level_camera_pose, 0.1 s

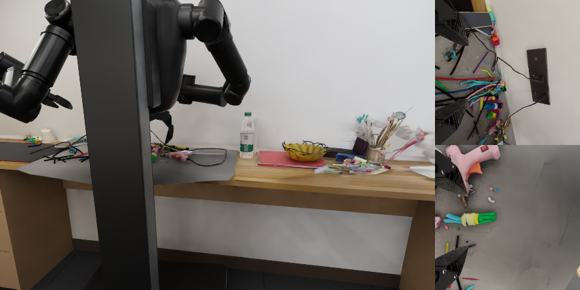R -284 308 1206, -22 97 -9, -97 -23 -7, 88. L -678 155 1239, 37 57 73, 89 0 -46, 92. Camera 383, 0 25 97, 100 0 0
R429577551478597491403477493088 L331539560537557573589500454092

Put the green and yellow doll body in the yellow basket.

R427578552478597491403477491048
